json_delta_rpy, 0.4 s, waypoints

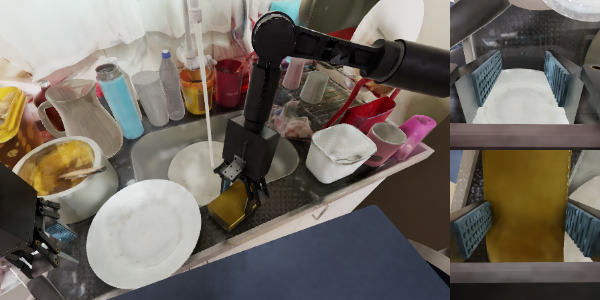R 326 -139 117, -16 16 -97, 89 45 -7, 64. L 307 193 164, -5 -8 -100, 99 16 -6, 44. Base. Head -19 47. Camera 102 -22 573, 63 -24 -74, -32 -95 3

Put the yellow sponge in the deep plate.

{"right": {"position": {"x": 1.7, "y": -0.1, "z": 18.8}, "rotation": {"roll": 0.1, "pitch": 0.0, "yaw": -0.2}, "grip": 0.67}, "left": {"rotation": {"roll": -0.1, "pitch": 0.0, "yaw": 0.0}, "grip": 0.52}, "head": {"pan": 0.1, "tilt": -0.1}}
